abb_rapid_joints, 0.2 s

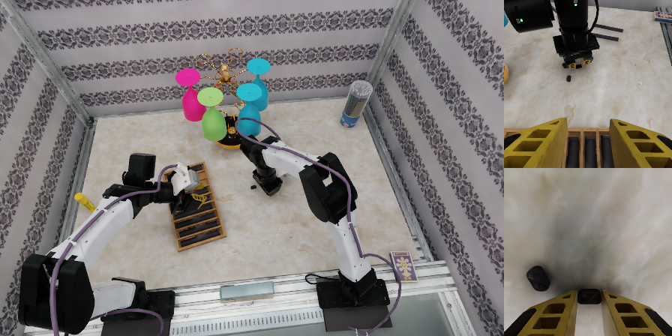R joints 33 128 95 -58 6 89, 357 -93 14, 4 -10 -99, -84 -54 2, 18. L joints -10 75 46 -24 51 45, 269 115 174, 21 -83 -51, -97 -25 1, 34. Camera -127 -14 933, 53 -2 -85, -5 -100 0
T_ROB_R: MoveAbsJ [32.9,127.8,94.9,-58.2,5.9,89.4], vmax, fine, tool0;
T_ROB_R: g_MoveTo 18.3;
T_ROB_L: MoveAbsJ [-9.6,74.7,46.0,-23.9,50.9,45.2], vmax, fine, tool0;
T_ROB_L: g_MoveTo 34.5;

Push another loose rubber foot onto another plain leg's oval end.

T_ROB_R: MoveAbsJ [32.8,126.2,95.9,-59.3,4.1,89.3], vmax, fine, tool0;
T_ROB_R: g_MoveTo 12.4;
T_ROB_L: g_MoveTo 35.2;
